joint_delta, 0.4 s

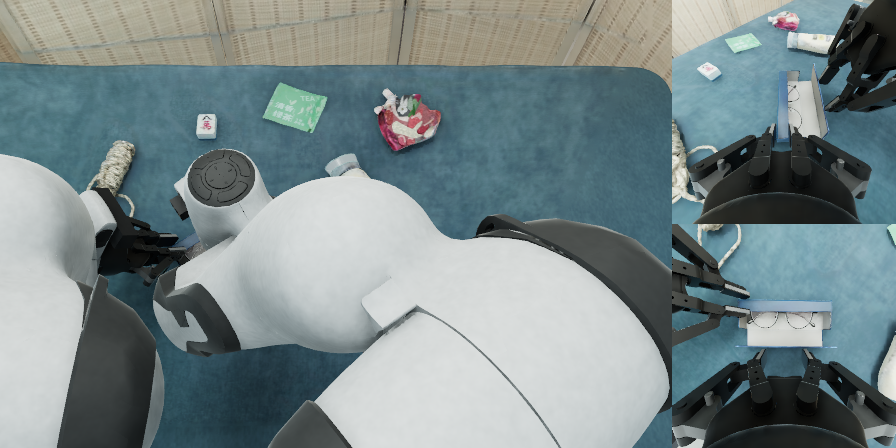R joints 36 24 -1 -130 3 164 -48, 474 83 63, 14 11 -98, 58 -82 -1, 55. L joints -48 30 50 -140 -103 127 96, 502 194 52, 35 -54 -76, -82 -57 2, 19. Camera 128 -59 887, 44 -1 -90, -3 -100 0

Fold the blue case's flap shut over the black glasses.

R508554490627486341513499 L503507496506479503516481
